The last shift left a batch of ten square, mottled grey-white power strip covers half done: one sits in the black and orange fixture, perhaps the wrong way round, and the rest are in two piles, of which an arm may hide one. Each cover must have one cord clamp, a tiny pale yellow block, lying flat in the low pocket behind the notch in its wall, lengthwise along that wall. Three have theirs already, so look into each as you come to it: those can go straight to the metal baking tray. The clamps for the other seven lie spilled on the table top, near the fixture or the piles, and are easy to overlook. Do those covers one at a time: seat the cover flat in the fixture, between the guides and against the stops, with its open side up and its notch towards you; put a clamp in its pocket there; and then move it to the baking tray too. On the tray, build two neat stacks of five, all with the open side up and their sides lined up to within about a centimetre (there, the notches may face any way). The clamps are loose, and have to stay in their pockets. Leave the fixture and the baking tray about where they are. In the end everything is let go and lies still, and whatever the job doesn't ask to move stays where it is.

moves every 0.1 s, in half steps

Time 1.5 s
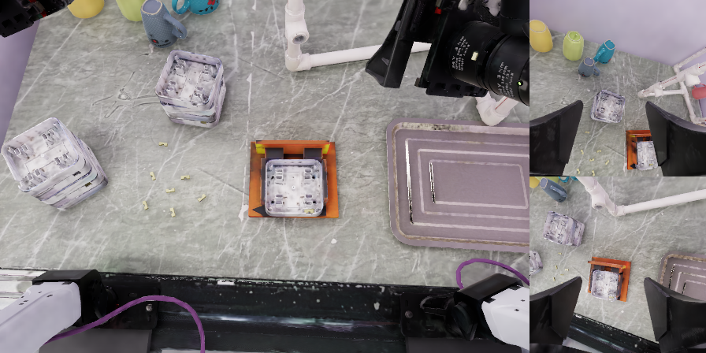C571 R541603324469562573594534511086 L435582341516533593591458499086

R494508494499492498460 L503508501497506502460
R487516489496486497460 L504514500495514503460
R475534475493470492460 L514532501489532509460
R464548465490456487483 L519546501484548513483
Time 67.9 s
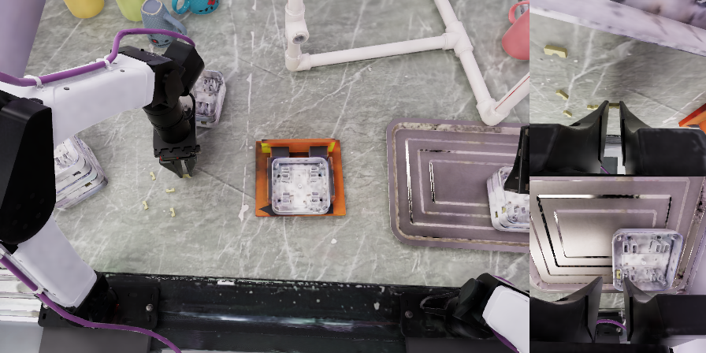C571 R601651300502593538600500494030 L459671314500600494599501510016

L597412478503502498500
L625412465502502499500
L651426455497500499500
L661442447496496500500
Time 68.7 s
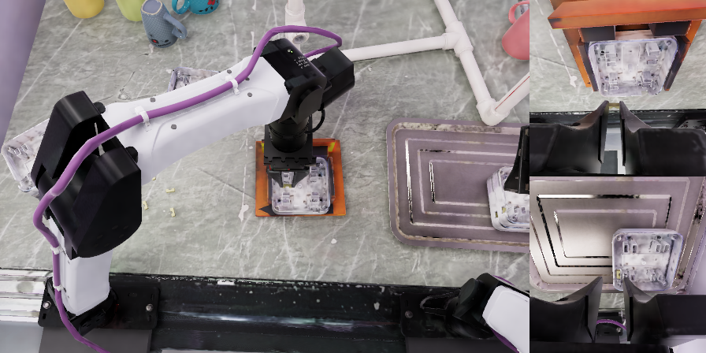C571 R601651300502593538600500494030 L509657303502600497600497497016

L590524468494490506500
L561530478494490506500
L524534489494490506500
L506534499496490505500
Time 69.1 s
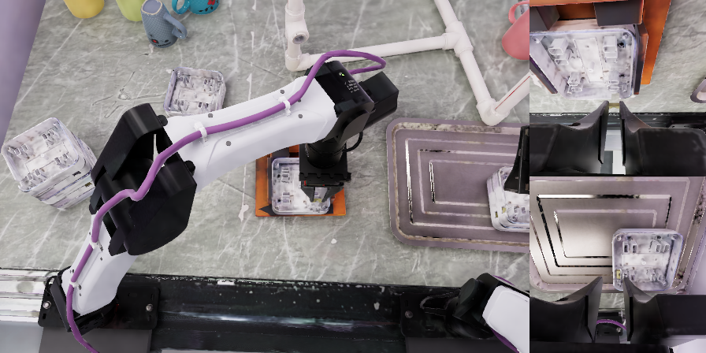C571 R601651300502593538600500494030 L520662299501600495600499498016

L501526502499492503500
L501522502498492501500
L498520501499494503500
L499516503
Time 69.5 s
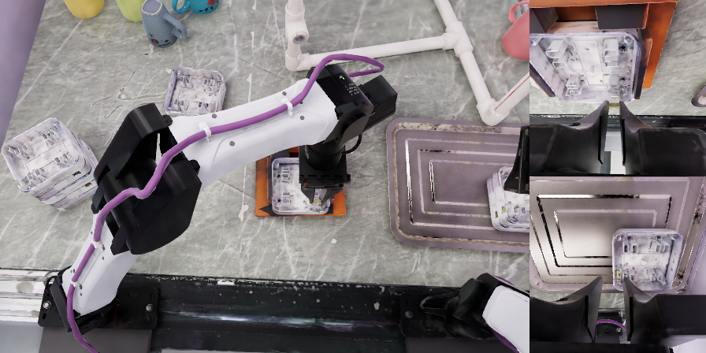C571 R601651300502593538600500494030 L520663299500600495600500500016

L498516501
L499516503
L499516503
L497514502
L497512502
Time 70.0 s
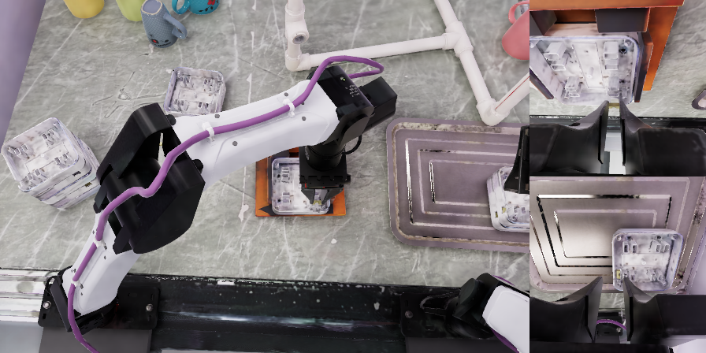C571 R601651300502593538600500494030 L520665299500600495600501501016

L498506501
hold
hold
hold
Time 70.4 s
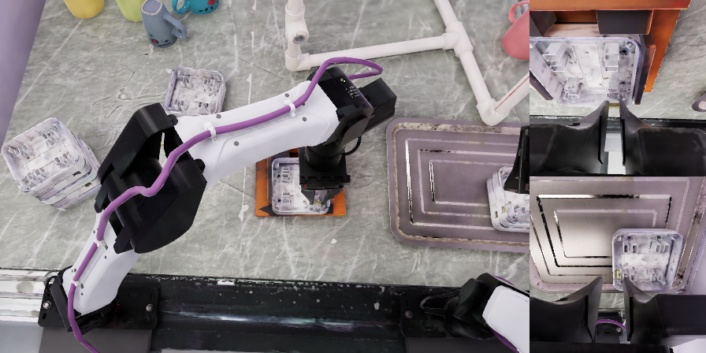C571 R601651300502593538600500494030 L520665299499600495600501502016

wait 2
L498502501
L497506504
L497510502
L497514502
L497516499
L499516498
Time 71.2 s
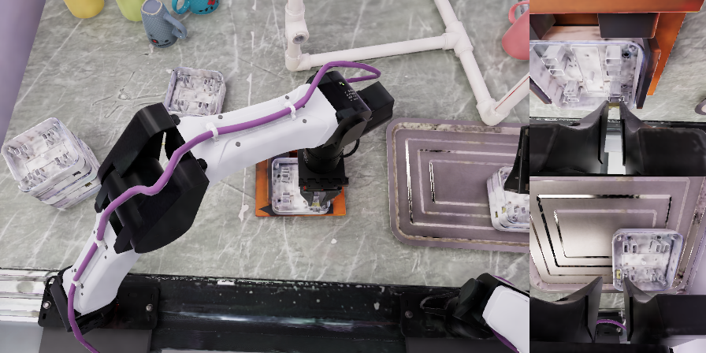C571 R601651300502593538600500494030 L519667298499600494600501502016

L503514496
L503510494
L506506494
L504506495
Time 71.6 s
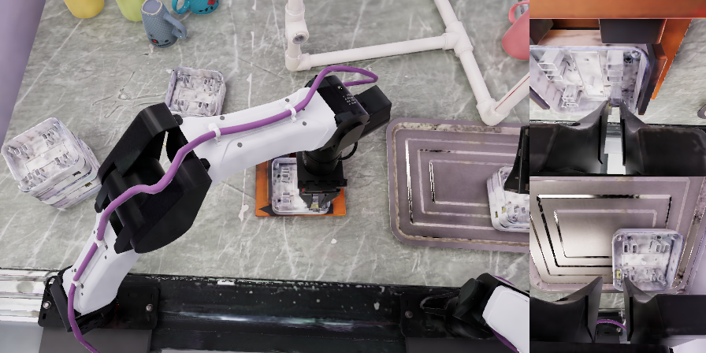C571 R601651300502593538600500494030 L519669298499600494600501502016

L503502498
hold
hold
hold
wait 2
